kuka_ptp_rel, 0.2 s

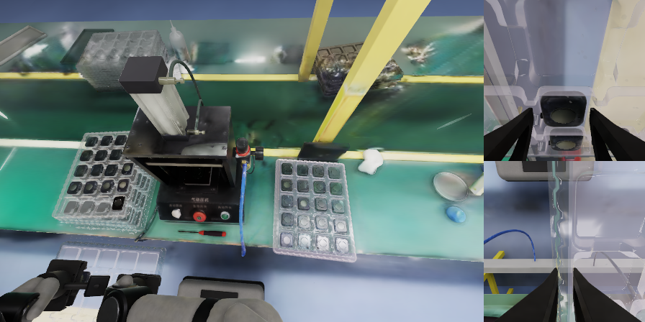R joints -60 14 -96 -103 -38 2 -68, 254 91 69, -1 -1 -100, 1 100 -1, 12. L joints -47 79 -87 -130 -21 53 -48, 258 303 76, 0 25 -97, -100 0 0, 49. Camera 350 -176 671, 43 7 -90, 6 -100 -5

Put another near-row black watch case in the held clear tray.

R: GRIP(0.0)
L: PTP_REL {A1 -2.81, A2 2.10, A3 -0.47, A4 -2.45, A5 -0.45, A6 -0.37, A7 -2.33}
L: GRIP(50.0)
